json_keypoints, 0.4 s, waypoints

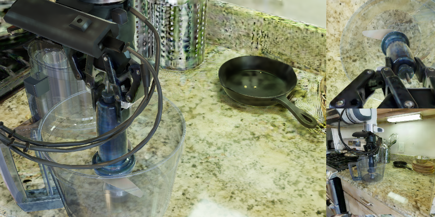R 440 -15 173, -2 -1 -100, 0 100 -1, 39. Camera 41 -391 573, 65 47 -59, 58 -81 0
{"arm": {"points": [442.7, -14.9, 292.8, 440.4, -45.0, 172.9, 440.4, 14.0, 172.6]}}

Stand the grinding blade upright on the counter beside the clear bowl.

{"arm": {"points": [441.9, -13.7, 394.6, 441.9, -24.6, 274.7, 442.0, -4.2, 274.6]}}
